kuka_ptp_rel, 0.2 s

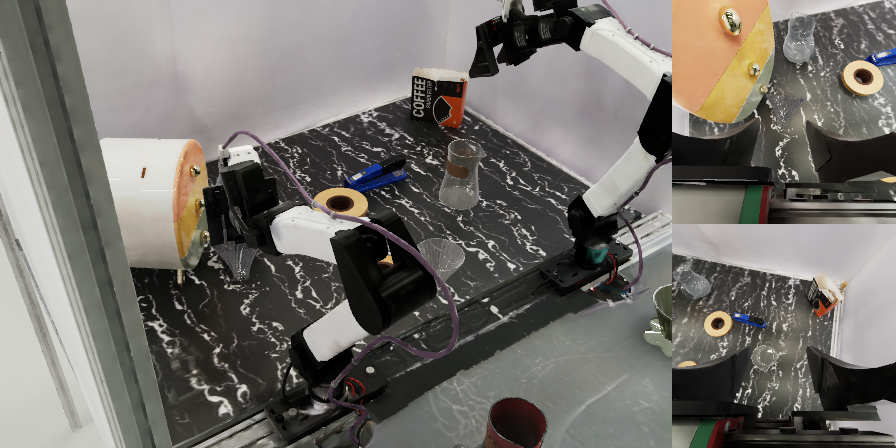R joints -5 66 73 -36 -13 -8, 339 -300 312, 87 15 -47, 18 -98 3, 89. L joints 6 55 30 -2 18 9, 316 289 157, 88 -22 -43, -25 -97 -1, 70. Camera -616 690 938, 66 -43 -62, -54 -84 0

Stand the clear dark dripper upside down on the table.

L: PTP_REL {A1 2.79, A2 1.76, A3 -6.14, A4 8.32, A5 3.91, A6 0.33}
L: GRIP(64.3)
